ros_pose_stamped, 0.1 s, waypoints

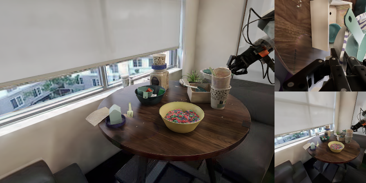R 541 -273 129, 58 48 -66, 54 38 75, 13. Camera 302 622 387, 68 -63 -38, -70 -71 -7
pose: {position: {x: 0.5406, y: -0.2730, z: 0.1292}, orientation: {x: 0.408, y: 0.815, z: 0.377, w: 0.167}}
gripper: {position: 0.0129}

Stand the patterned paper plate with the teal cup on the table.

pose: {position: {x: 0.5413, y: -0.2746, z: 0.1358}, orientation: {x: 0.401, y: 0.814, z: 0.384, w: 0.170}}
gripper: {position: 0.0130}
